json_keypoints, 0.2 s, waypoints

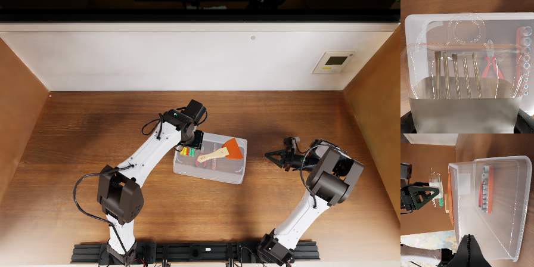R 345 -293 103, 31 93 -19, -3 -19 -98, 0. L 385 27 144, 20 -8 -98, -19 -98 4, 64. Camera 26 -8 896, 47 -1 -88, -1 -100 1
{"right": {"points": [307.6, -404.9, 126.2, 345.6, -291.4, 113.0, 345.0, -295.2, 93.4]}, "left": {"points": [360.3, 36.2, 261.5, 376.7, -14.2, 145.9, 392.6, 68.3, 142.8]}}

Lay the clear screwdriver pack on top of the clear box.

{"right": {"points": [307.5, -404.8, 126.2, 345.5, -291.2, 112.9, 344.9, -295.1, 93.3]}, "left": {"points": [363.5, 34.2, 242.7, 381.2, 9.5, 124.7, 388.9, 51.6, 124.8]}}
